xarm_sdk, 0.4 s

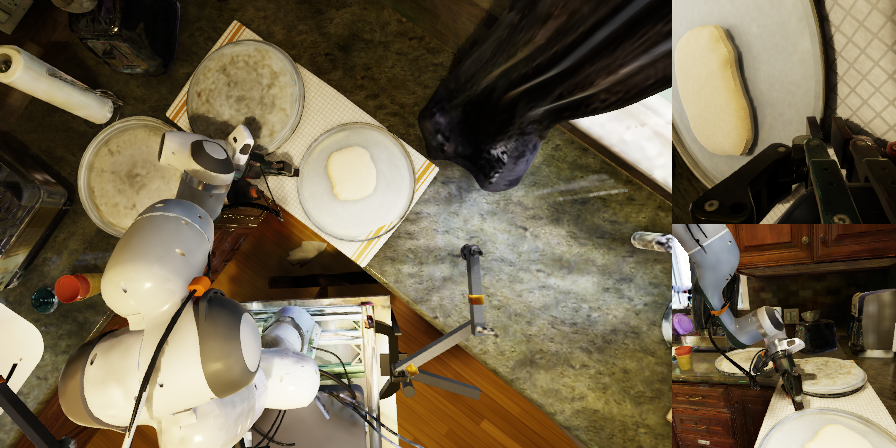R 473 4 28, 1 -66 -75, -2 75 -66, 12. Camera 331 -191 900, 0 7 -100, 6 -100 -7
arm.set_servo_cartesian([472.5, 4.0, 28.1, -138.3, -0.3, -179.0])
arm.set_gripper_position(119)

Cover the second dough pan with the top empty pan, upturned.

arm.set_servo_cartesian([472.7, 13.8, 38.7, -138.6, -0.1, -178.8])
arm.set_gripper_position(128)
